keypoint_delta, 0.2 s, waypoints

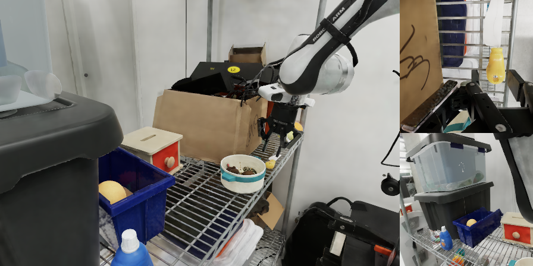R 235 320 702, -14 99 10, 81 17 -55, 41. Camera 377, 1 35 94, 100 -2 0

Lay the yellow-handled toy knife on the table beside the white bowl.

R499410463498501497506499491
